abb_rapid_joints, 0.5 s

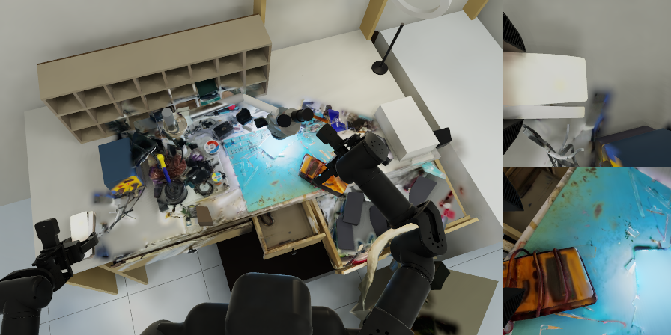R joints -75 -38 64 -86 -18 84 70, 534 -201 92, 2 35 -94, 76 -62 -22, 80. L joints -110 128 -106 -118 93 56 12, 291 580 66, 56 8 -82, 26 -96 8, 70. Camera 49 40 1222, 41 0 -91, 3 -100 2
T_ROB_R: MoveAbsJ [-74.9,-38.1,63.7,-86.0,-18.4,83.8,70.4], vmax, fine, tool0;
T_ROB_R: g_MoveTo 79.8;
T_ROB_L: MoveAbsJ [-110.3,127.6,-105.7,-118.1,93.1,56.0,11.5], vmax, fine, tool0;
T_ROB_L: g_MoveTo 70.3;

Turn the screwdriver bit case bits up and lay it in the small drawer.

T_ROB_R: MoveAbsJ [-67.6,-43.3,49.3,-92.4,-44.5,89.4,48.5], vmax, fine, tool0;
T_ROB_R: g_MoveTo 80.3;
T_ROB_L: MoveAbsJ [-107.4,131.6,-99.7,-125.0,104.5,58.0,14.7], vmax, fine, tool0;
T_ROB_L: g_MoveTo 29.6;
